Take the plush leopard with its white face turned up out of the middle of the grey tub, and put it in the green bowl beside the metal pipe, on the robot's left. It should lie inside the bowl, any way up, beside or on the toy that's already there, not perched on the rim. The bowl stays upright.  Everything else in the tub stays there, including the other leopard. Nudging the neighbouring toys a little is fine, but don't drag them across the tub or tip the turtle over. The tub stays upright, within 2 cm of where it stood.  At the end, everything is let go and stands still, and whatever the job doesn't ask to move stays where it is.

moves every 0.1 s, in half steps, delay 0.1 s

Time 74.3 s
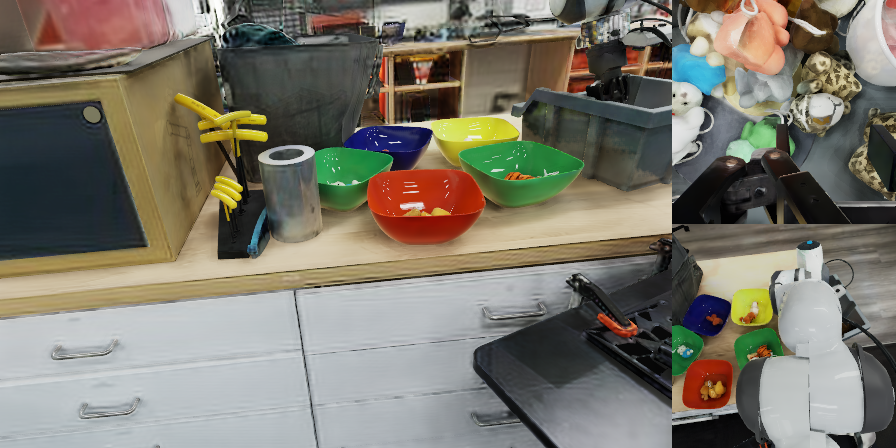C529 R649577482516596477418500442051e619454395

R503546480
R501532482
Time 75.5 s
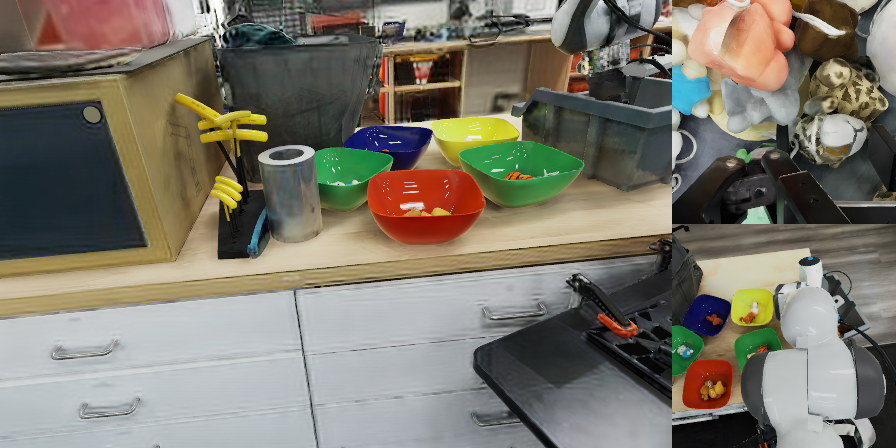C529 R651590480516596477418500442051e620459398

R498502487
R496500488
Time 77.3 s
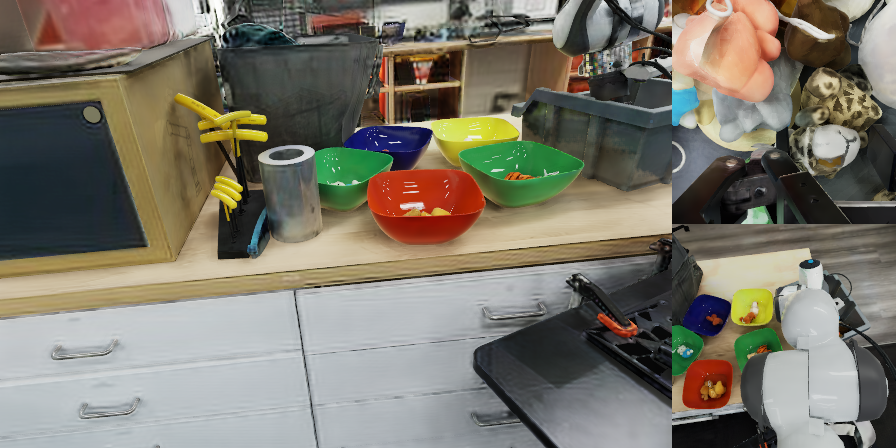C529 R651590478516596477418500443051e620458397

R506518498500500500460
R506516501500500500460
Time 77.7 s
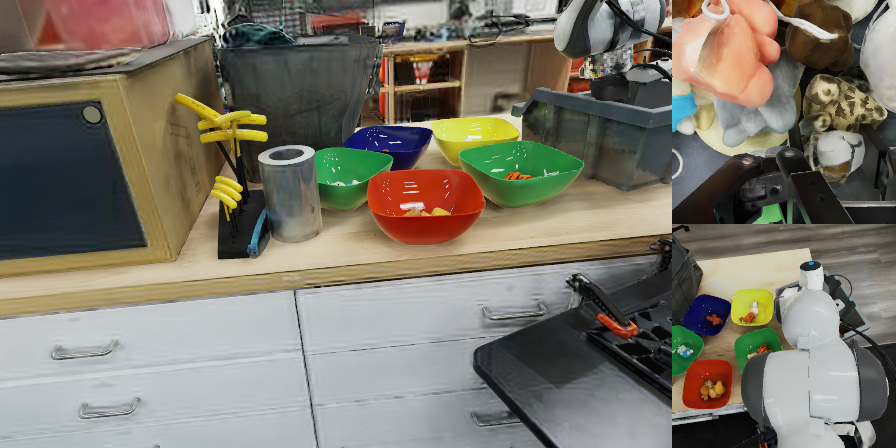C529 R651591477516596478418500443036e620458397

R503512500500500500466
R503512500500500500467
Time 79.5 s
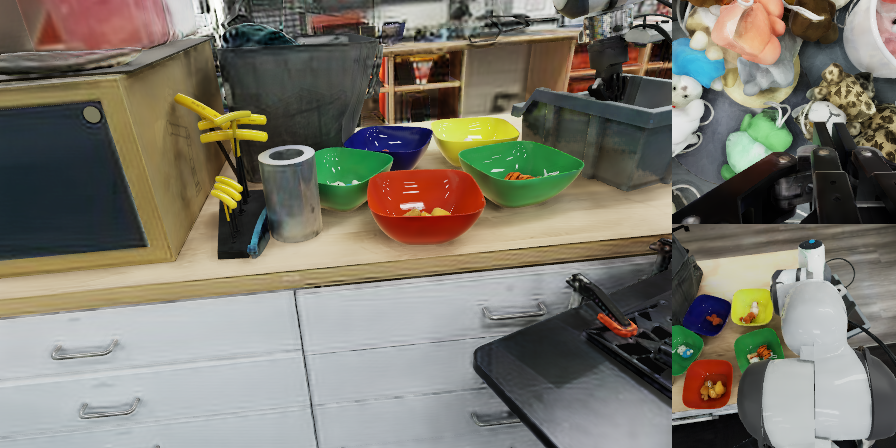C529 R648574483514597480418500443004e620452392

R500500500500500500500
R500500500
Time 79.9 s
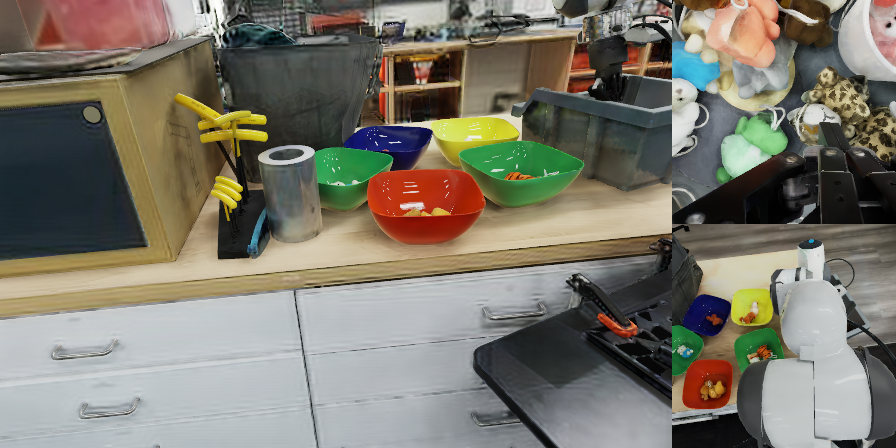C529 R648573482514597479418499443000e620452392

R501502502500500500540
R501502502500500500540
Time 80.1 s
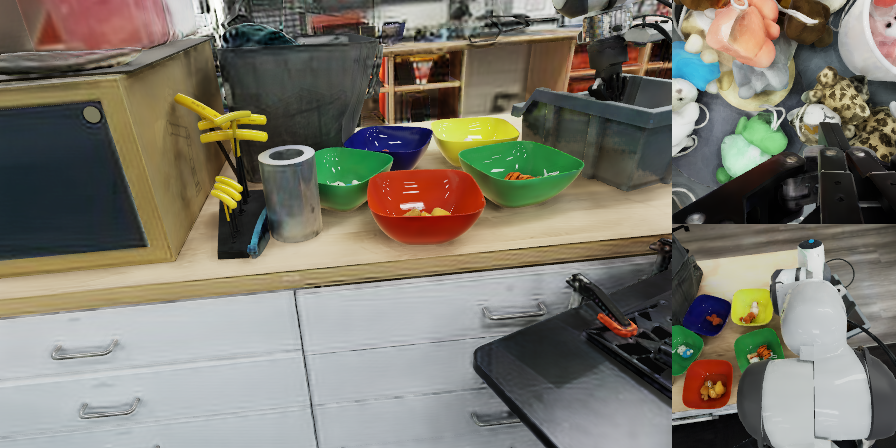C529 R648573482514597479418499443001e620452392

R501500502500500500540
R501500502500500500538
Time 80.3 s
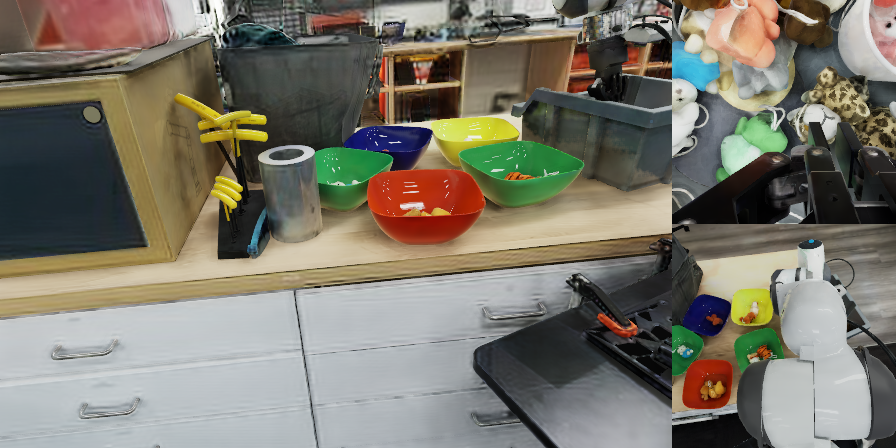C529 R648574482514597479418499443017e620452392

R501500502500500500529
R501500502500500500519
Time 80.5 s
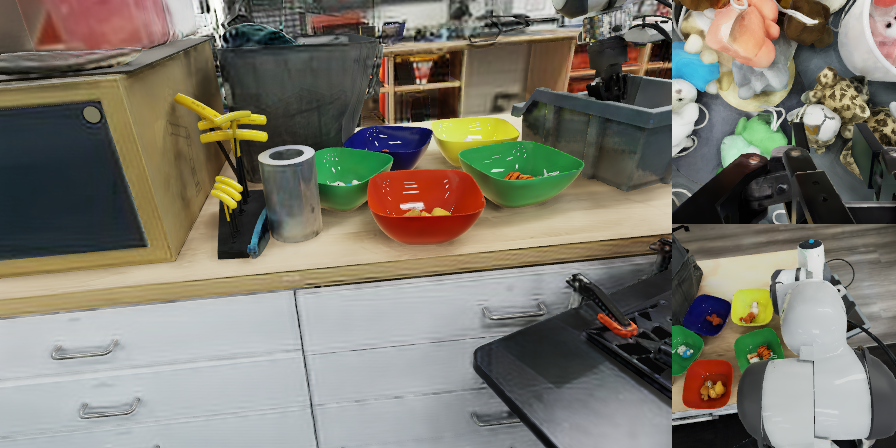C529 R648574482514597479418499443037e620452393

R501500502500500500509
hold
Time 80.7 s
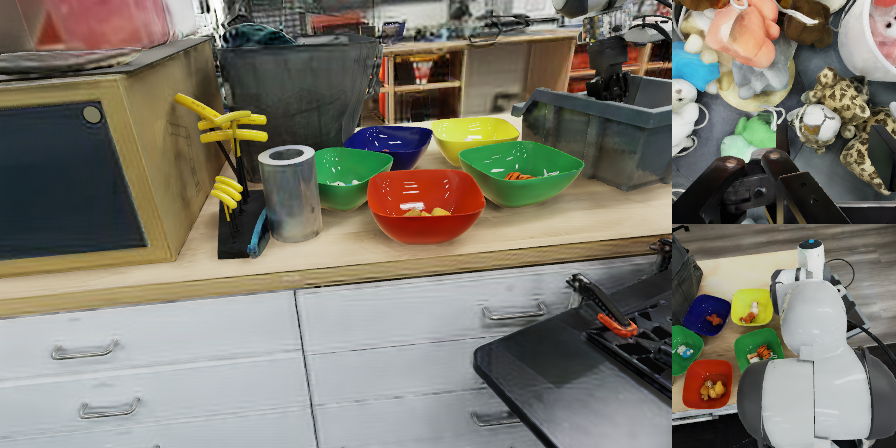C529 R648574482514597479418499443051e620452393

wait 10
R500504503502514499506
R500510503502530499506
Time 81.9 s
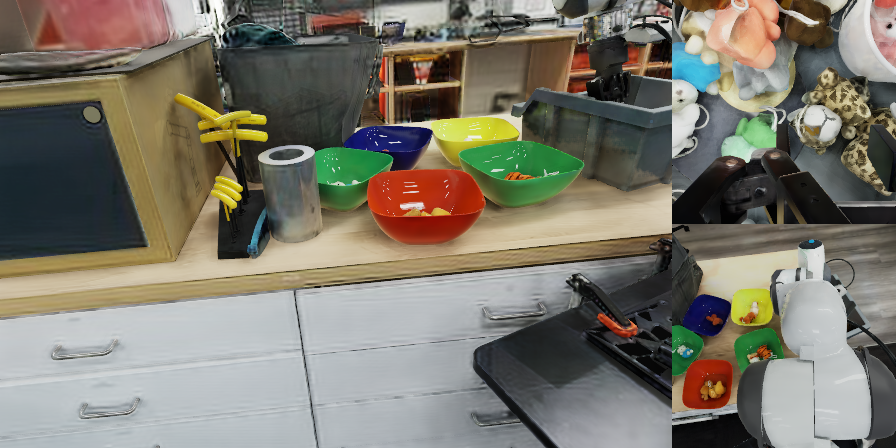C529 R648574482514597479418499443051e620452393

R499516506502542496505
R498520507502548496500
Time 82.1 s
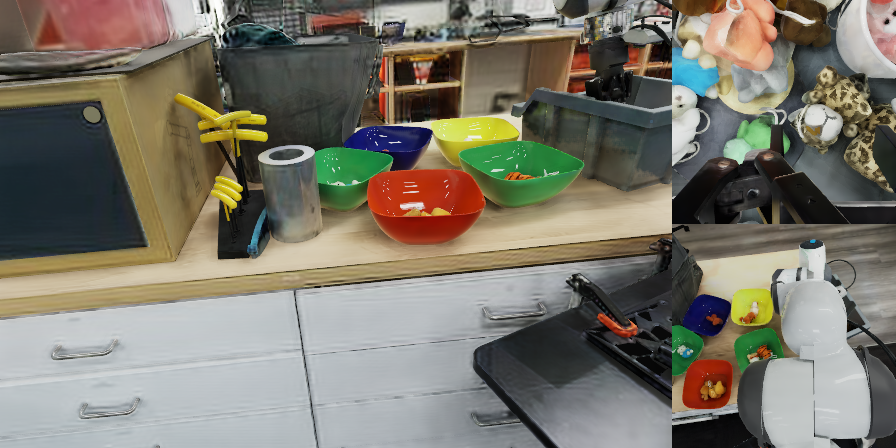C529 R648574482512597479414500449057e620453393

R496522505501550494500
R495520506499552496500
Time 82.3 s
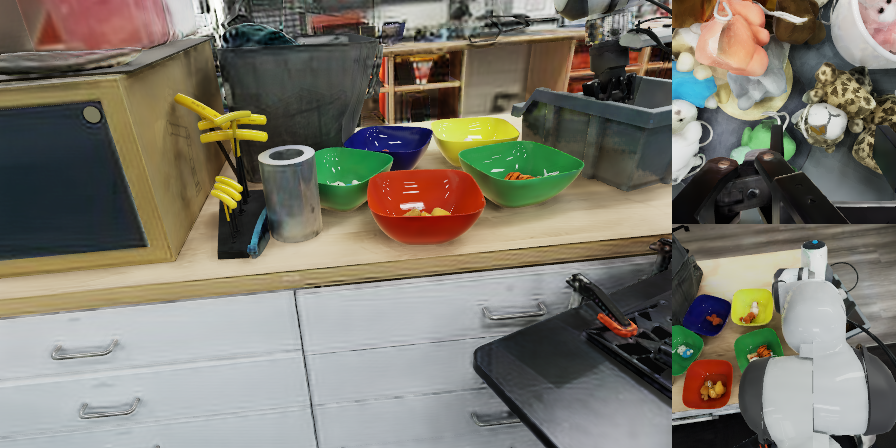C529 R648576483511597478409501459057e620454394

R494520505499552496500
R494518505499552496500
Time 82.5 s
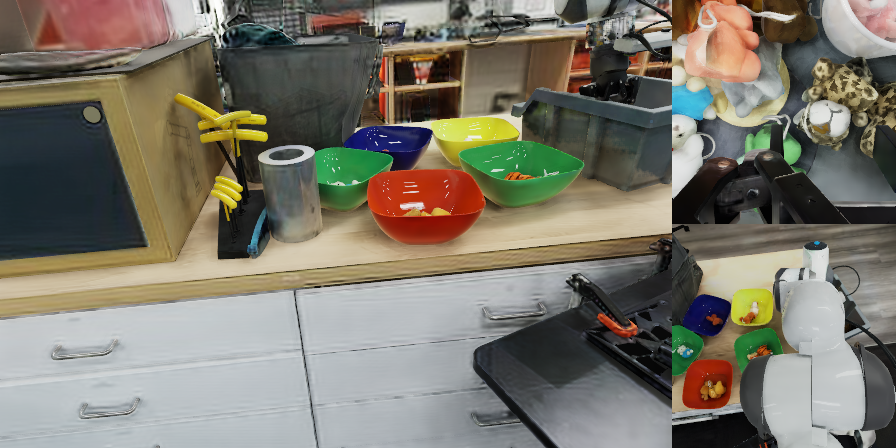C529 R648578483509597478404502471057e620455395

R494518502498552497500
R493516500496554495500
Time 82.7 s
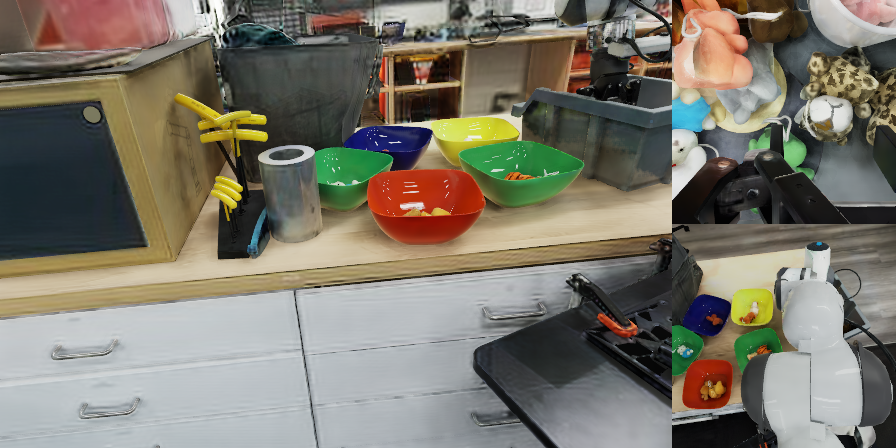C529 R648579484506597478401503483057e620457396

R493516500496554495500
R493514500496554495500
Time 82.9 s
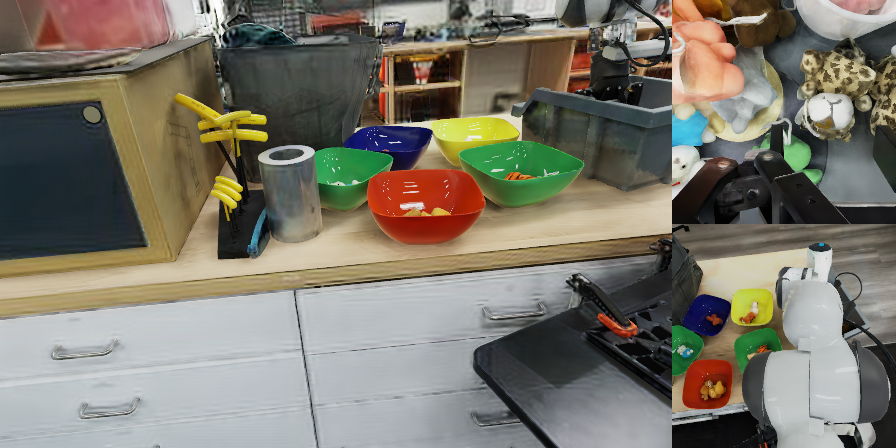C529 R648581484504597478400503496057e620458397

R492520496498538497500
R493524490496524498500
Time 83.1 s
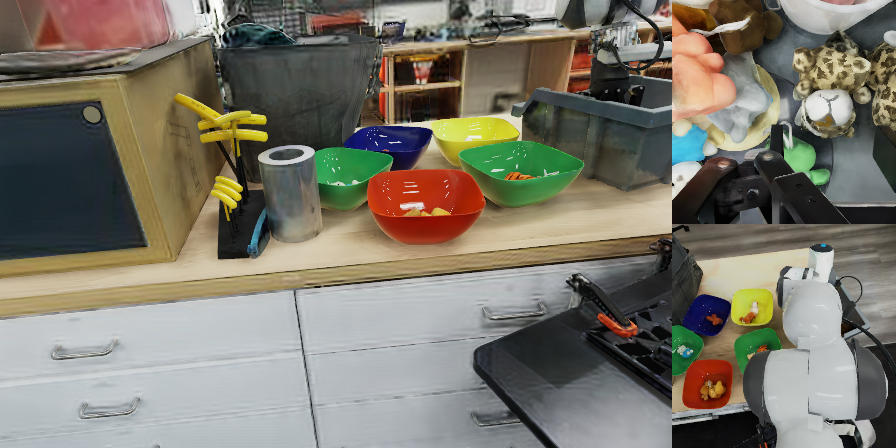C529 R648582485502597478400504508057e620459398

R493526488496512498500
R494524489496508498500
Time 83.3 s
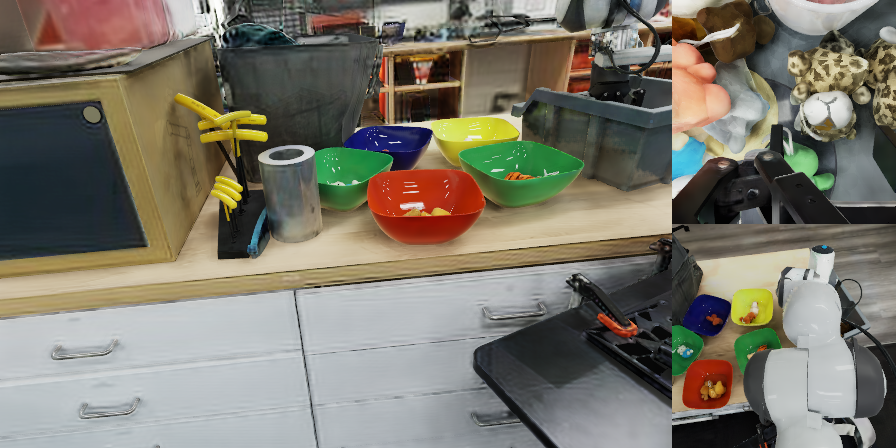C529 R648584484501597477401504513057e620460399

R494520492
R495520494
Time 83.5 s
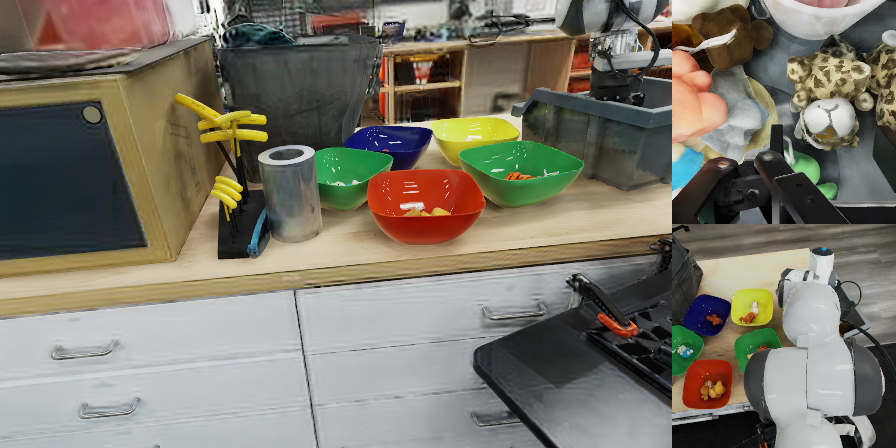C529 R648586483501597476401504514057e620461400

R495518496
R495520496
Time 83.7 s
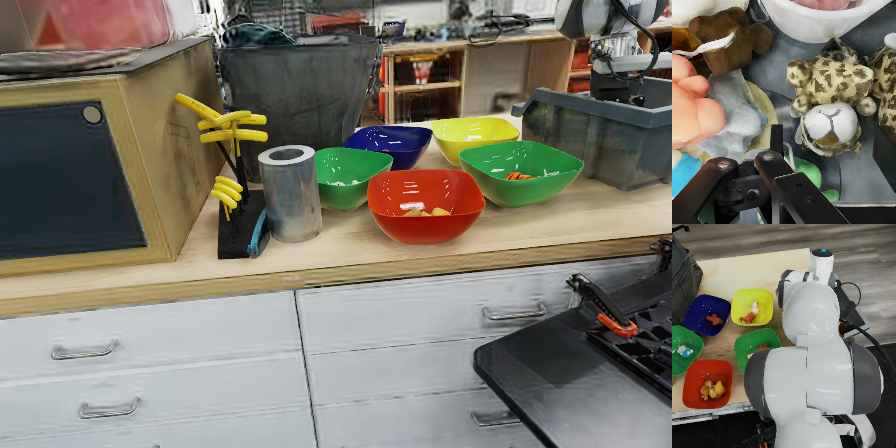C529 R648587483501597475401504515057e620462400

R495516496
R496512498
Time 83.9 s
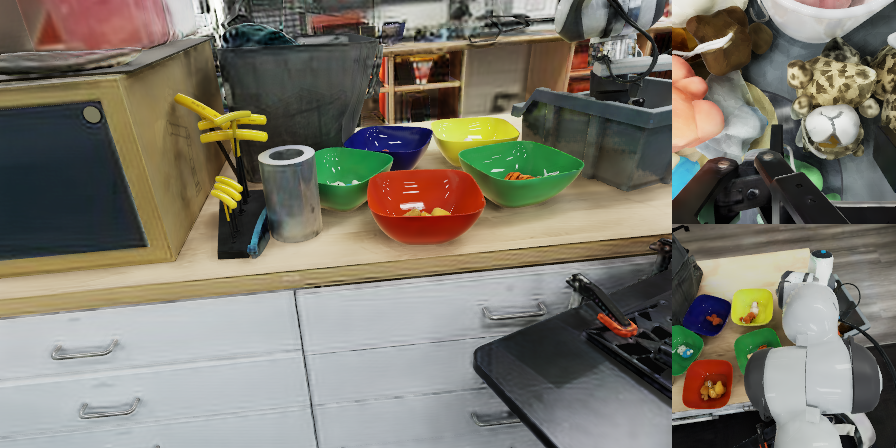C529 R648588483501597475401505515057e620462400

R494506499
R494504499
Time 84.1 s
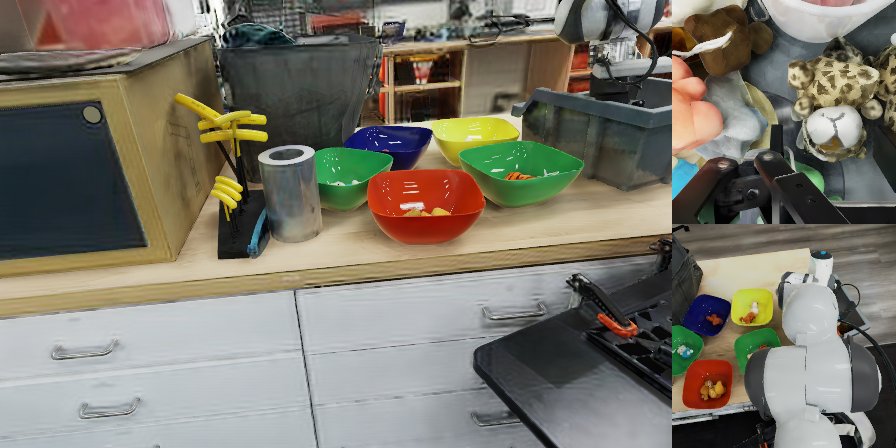C529 R648589483501597475401505515057e620463401

R494502499
R494502499
R493502498
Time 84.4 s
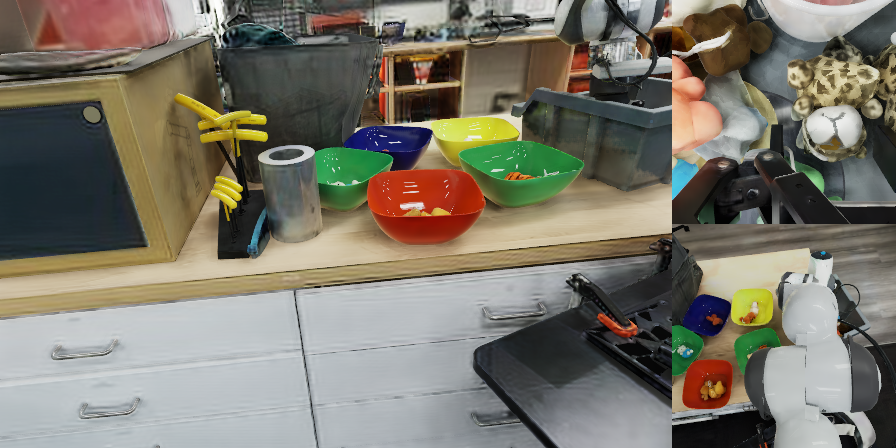C529 R648589483501597475401505515057e620463401

R495502496
R496502495
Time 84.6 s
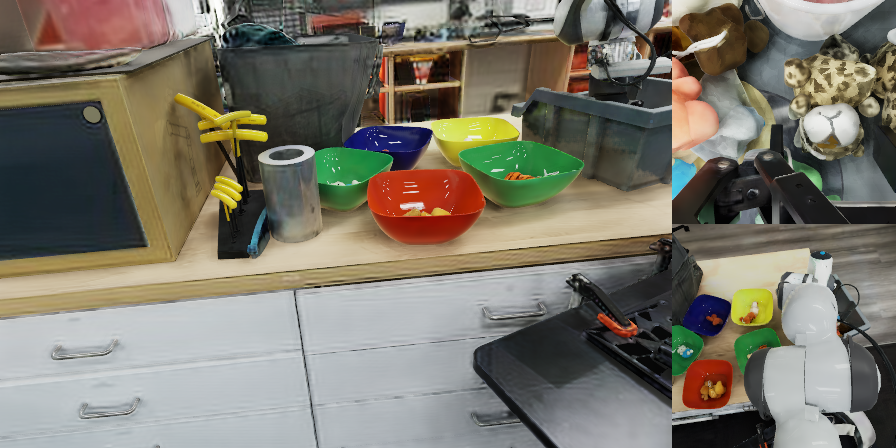C529 R648590483501597475401505516057e620463401

R499502496
R501500494
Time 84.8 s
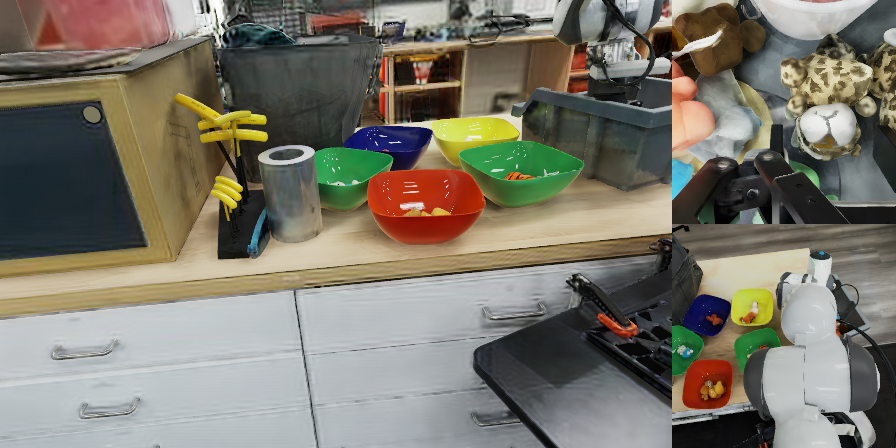C529 R647590483501597475401505516057e620463401

R501500494
R502498496
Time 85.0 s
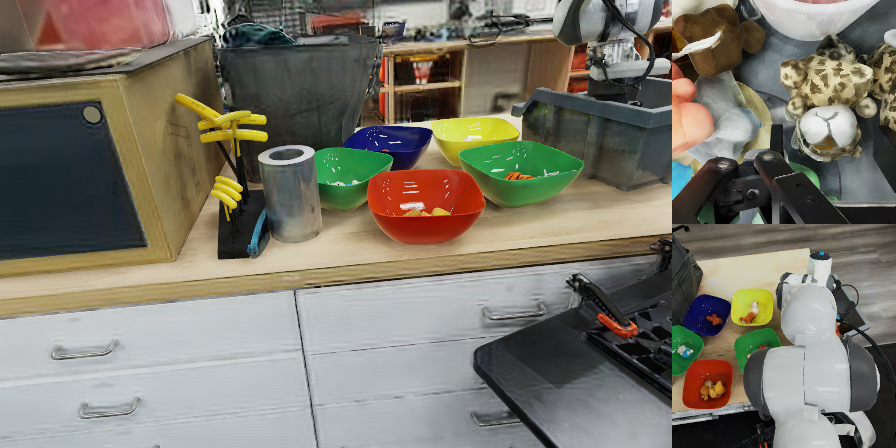C529 R647590483501597475401505516057e620463401

hold
R499496498
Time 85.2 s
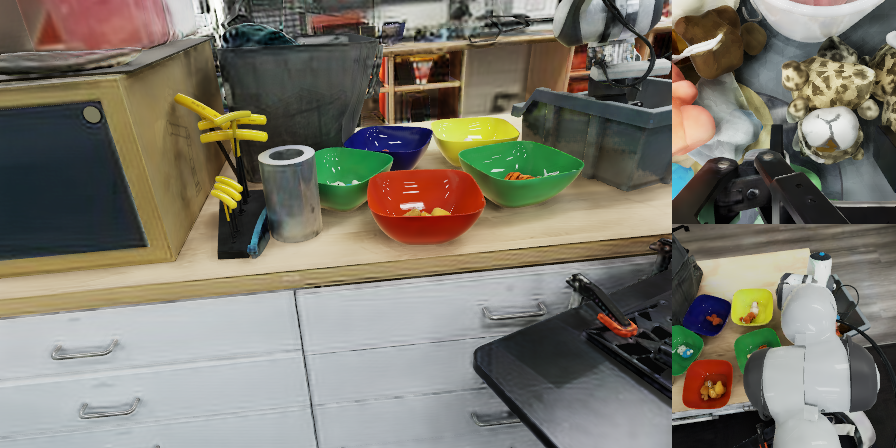C529 R647590483501597475401505516057e620463401

R499496498
R499496498
R499496498
R499496498
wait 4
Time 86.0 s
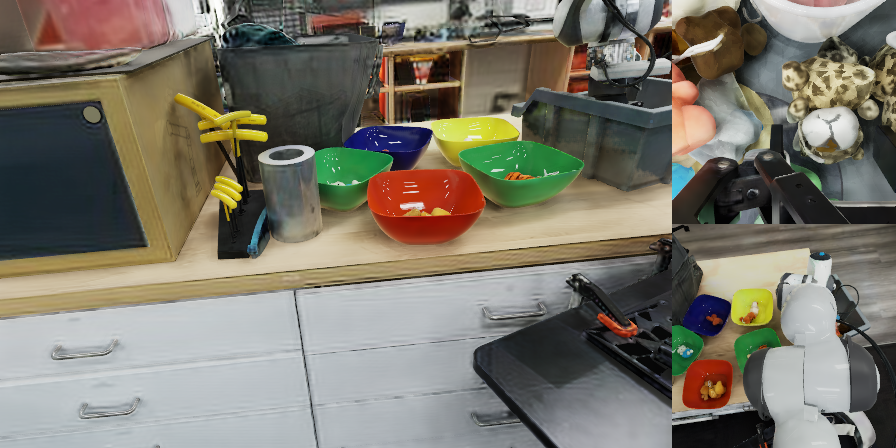C529 R647590483501597475401505516057e620462401

hold
hold
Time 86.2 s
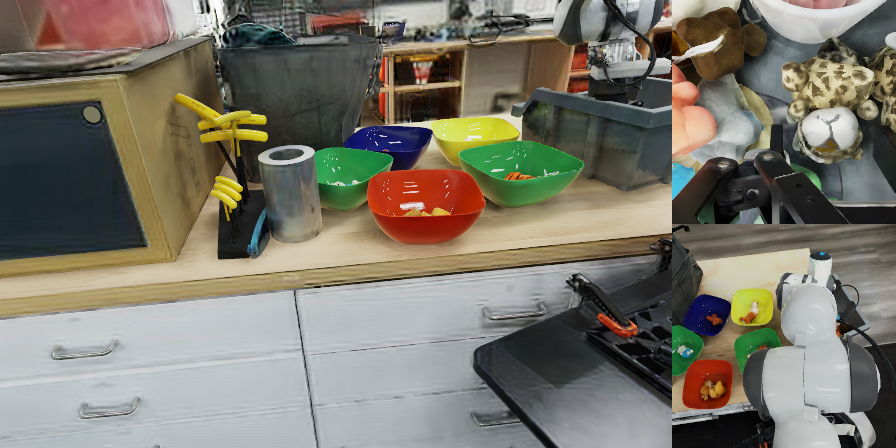C529 R647590483501597475402505516057e620462400

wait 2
R500508497
R501512494
R501514494
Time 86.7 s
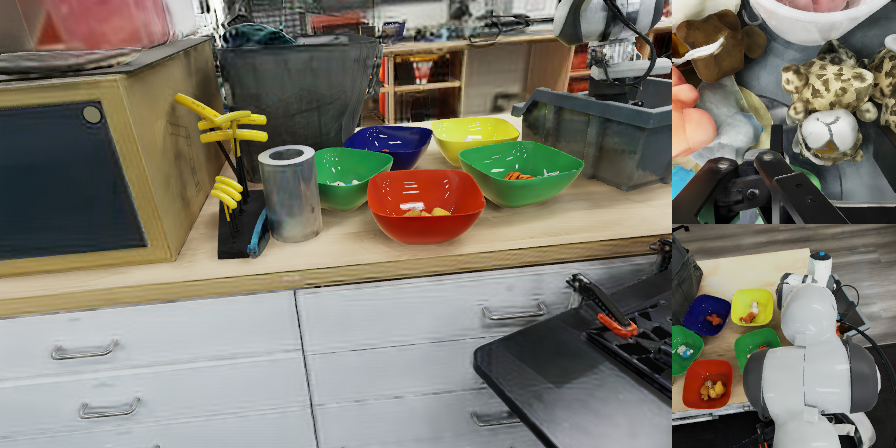C529 R647590482501597475402505516057e620462400

R500516497
R500520497
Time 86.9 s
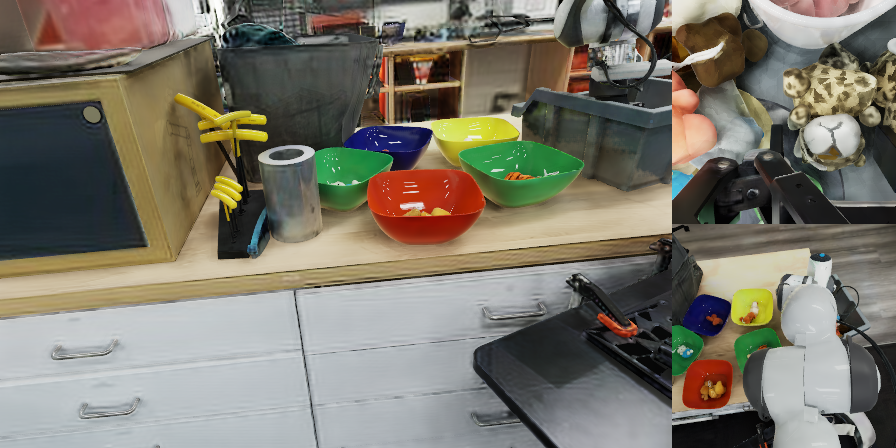C529 R647591482501597475402505517057e620462400

R499520498
R500522500
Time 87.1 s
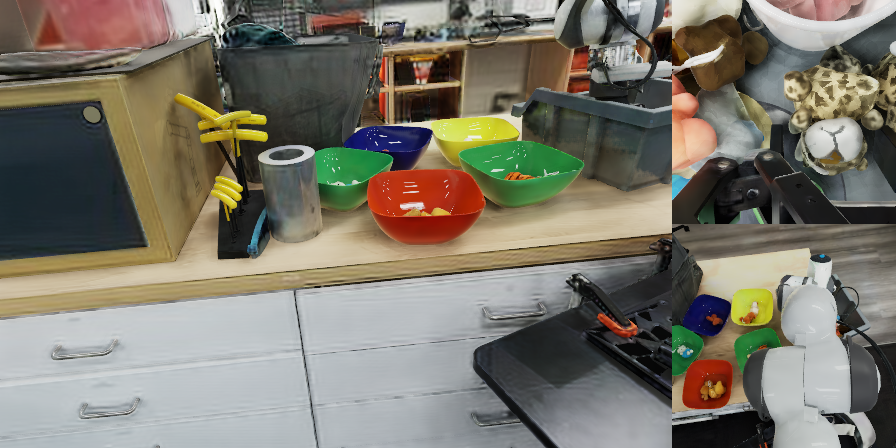C529 R648591481501597475402505517057e620462400

R498518501501498502460
R498516504501498502460
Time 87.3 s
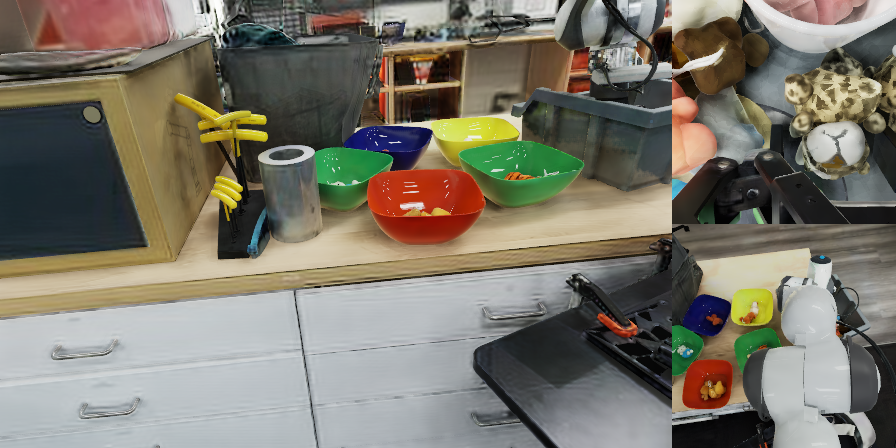C529 R648592481501597475402505517056e620462400

R498514504501498502460
R500514503500498500460
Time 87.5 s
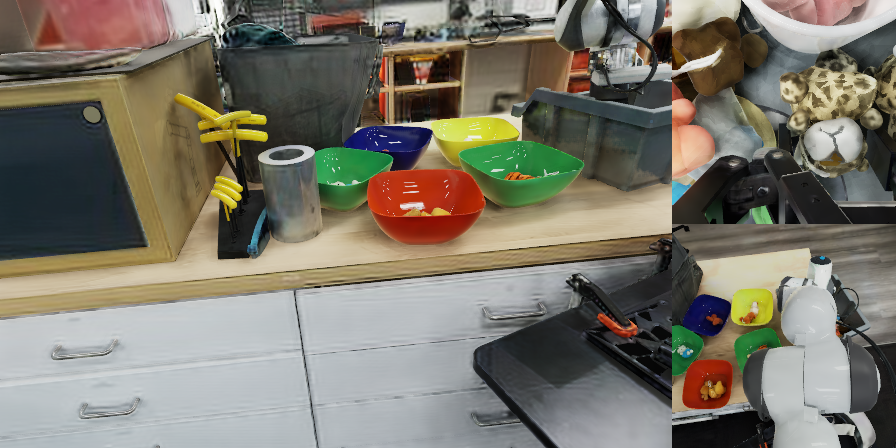C529 R647592481501597476402505517046e620462400

R500512503500498500460
R500512503500498500460
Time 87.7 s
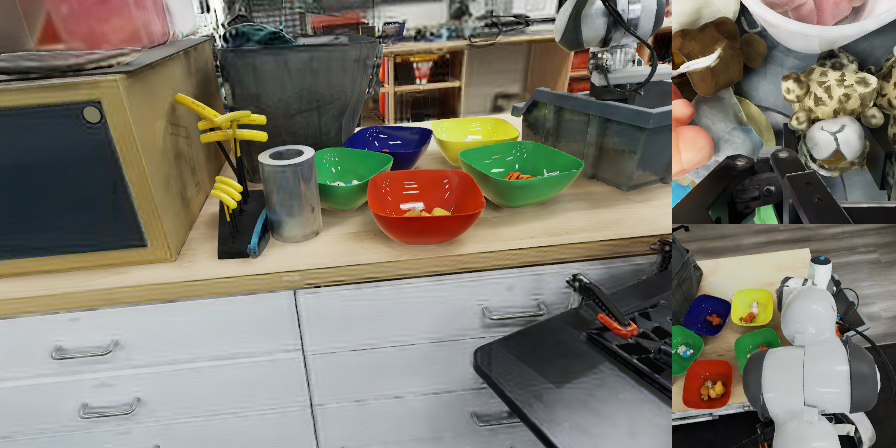C529 R647592481501597476402505517043e620462400

R500512503500498500460
R500512503
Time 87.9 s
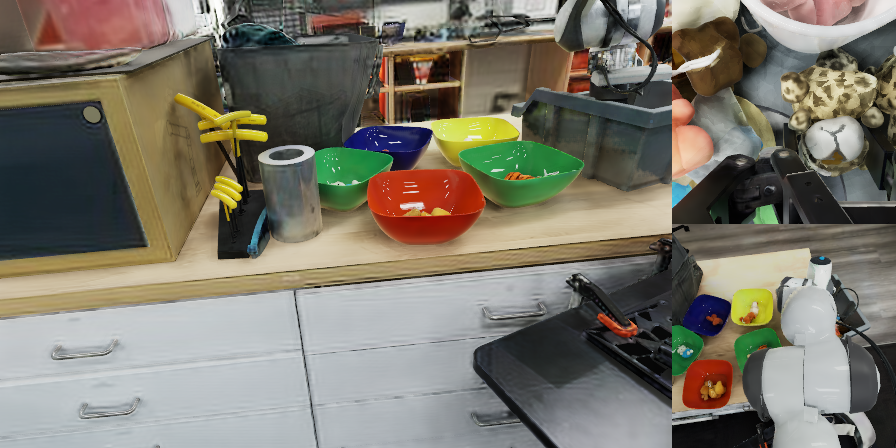C529 R647592481501597476402505517043e620462400

R500512503
R501510504
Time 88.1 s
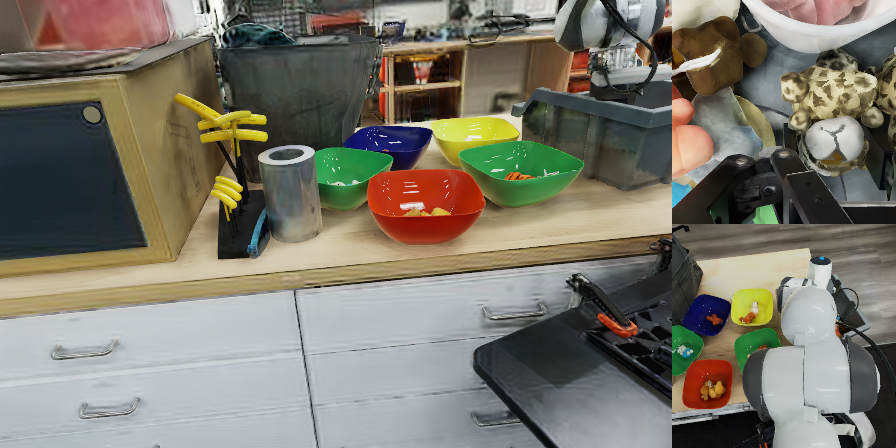C529 R647592481501597476402505517043e620462400

R501510504
R500510503
R500510503
R500510503
R500510503
R500510503
R500510503
R500510503
R500510503
R499498506
R499486506
R499466508
R496446511
R495420514
R495398514
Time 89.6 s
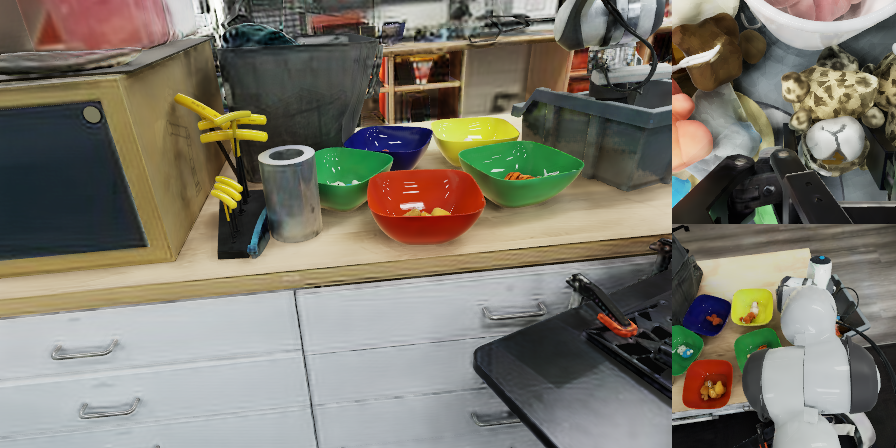C529 R647591482501597477401505516043e619461400

R497380510
R499370506
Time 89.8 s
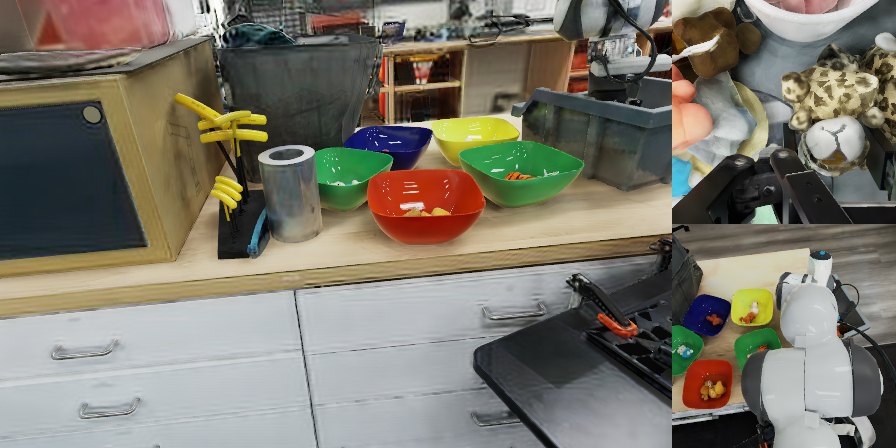C529 R646586483500598478401504516043e620459399

R504396499493500498490
R508428494494500495490
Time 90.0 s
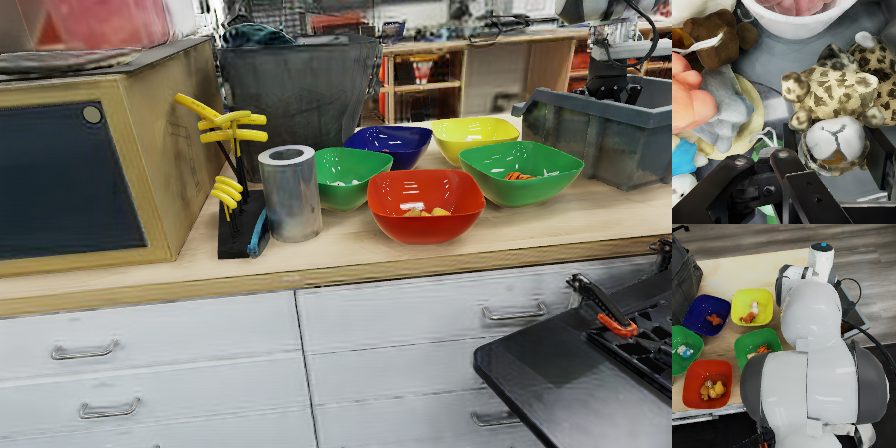C529 R645578485499598479401503516043e620457397

R510458490494502495490
R512474489492502493490
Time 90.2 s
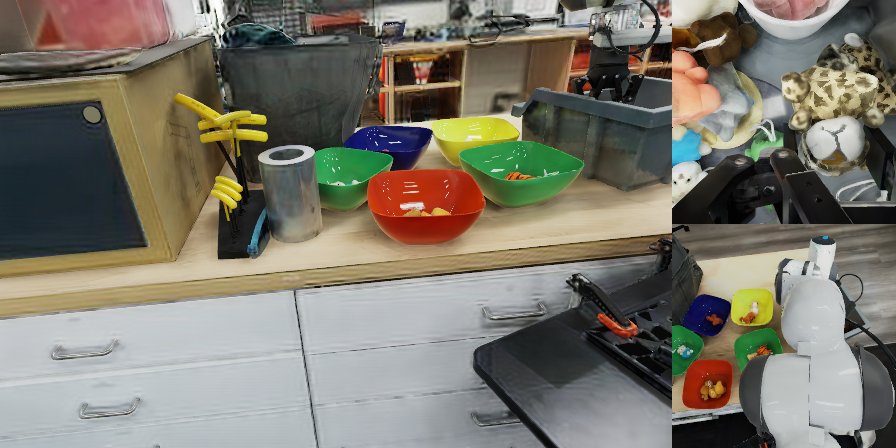C529 R645574485499598479401502515043e620455395

R512478489492502493490
R512478489492502493490
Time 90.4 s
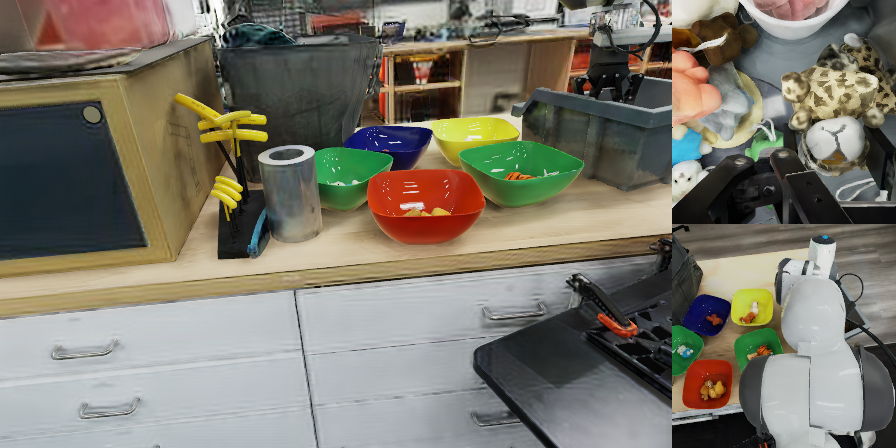C529 R645574485499598479401502515043e620455395

R510480493494502495490
R506482498
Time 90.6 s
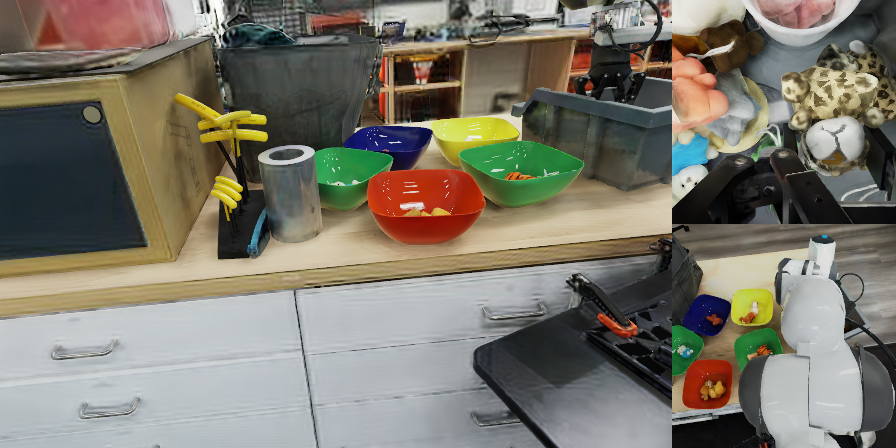C529 R646573484500597477401504515043e620455395

R503488500
R500494500
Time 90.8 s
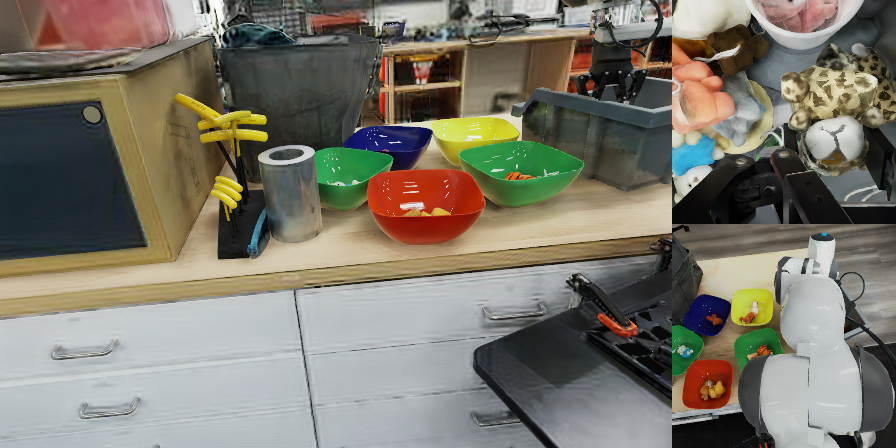C529 R646572484501597476401505516043e620455395

hold
hold
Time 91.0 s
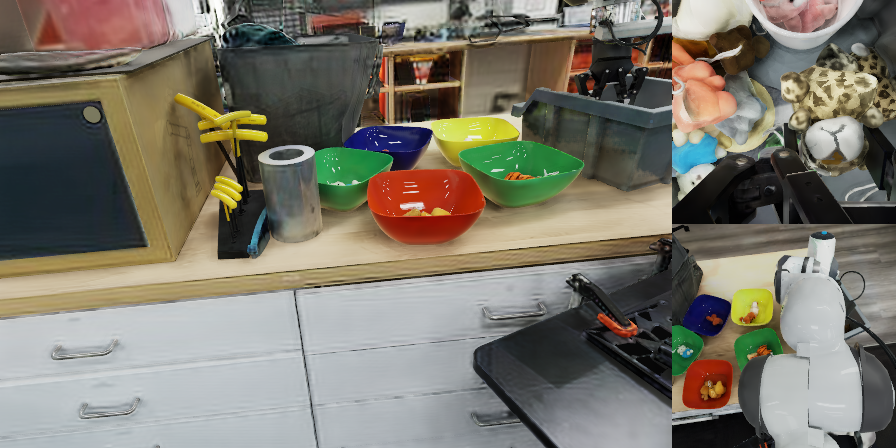C529 R646571484501597475401505516043e620455395

hold
R496470498
R493438498
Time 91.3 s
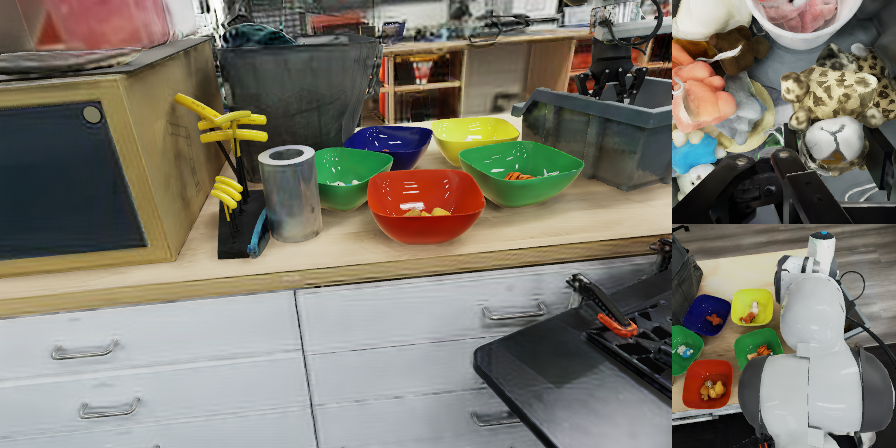C529 R646571484501597475401505516043e620455395

R485396496
R476364495
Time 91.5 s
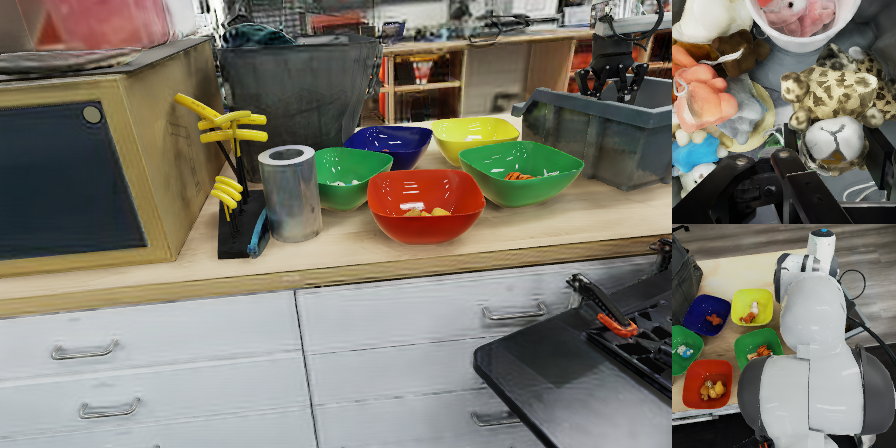C529 R646567484502597475401506516043e620453394

R454356489501490502490
R435362484502480503490
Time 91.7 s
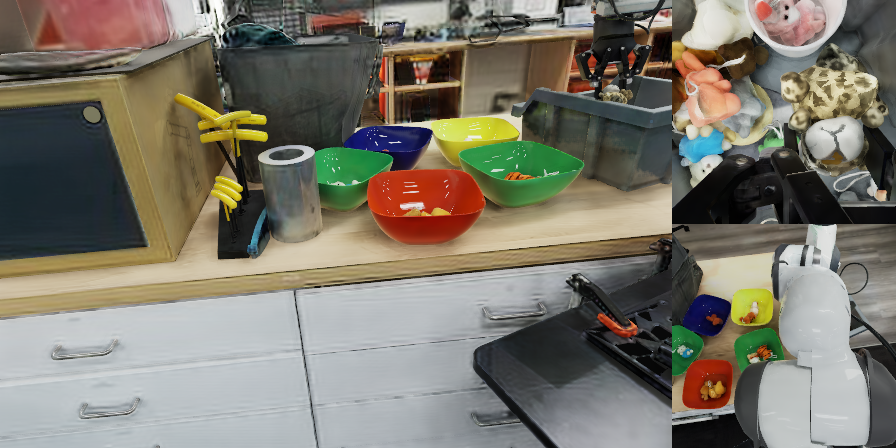C529 R644557484502597475401506515043e619450390

R417400480502476503490
R409436478501474502490
